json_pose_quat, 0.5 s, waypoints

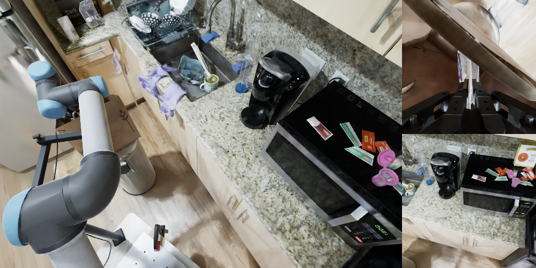R 314 768 120, 2 13 -99, -93 -37 -6, 6. Camera 163 -30 917, 42 29 -86, 57 -82 0
{"arm": {"position": [0.314, 0.768, 0.120], "rotation": [0.060, -0.826, 0.560, 0.031], "gripper": 0.006}}

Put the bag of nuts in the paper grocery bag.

{"arm": {"position": [0.313, 0.771, 0.104], "rotation": [0.054, -0.814, 0.577, 0.034], "gripper": 0.022}}
